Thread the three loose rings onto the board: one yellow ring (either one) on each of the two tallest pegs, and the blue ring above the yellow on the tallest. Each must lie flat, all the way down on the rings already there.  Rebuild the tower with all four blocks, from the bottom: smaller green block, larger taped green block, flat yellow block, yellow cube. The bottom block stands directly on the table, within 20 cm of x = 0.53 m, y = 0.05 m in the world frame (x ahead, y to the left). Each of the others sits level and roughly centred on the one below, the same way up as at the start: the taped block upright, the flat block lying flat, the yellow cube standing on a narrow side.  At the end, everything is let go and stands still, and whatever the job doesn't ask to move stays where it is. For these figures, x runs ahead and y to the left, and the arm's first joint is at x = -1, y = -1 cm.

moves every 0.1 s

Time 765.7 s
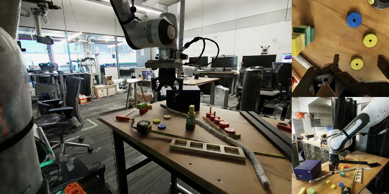C513 R520548420499600500410499543063e463429329

R461540518
R474545512
R487539505
R495530502
R499517500
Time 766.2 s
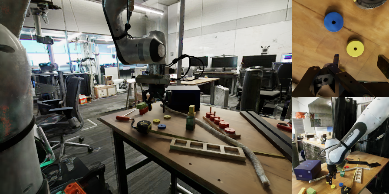C513 R511562424499600500409499541063e465432335

R500506500
hold
R501497499
R500497499
R500497499
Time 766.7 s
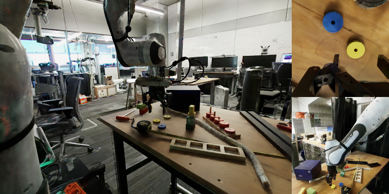C513 R511564424499600500409499542063e466433336

R500497499
R500497499
R500497499
R500497499
R499497499
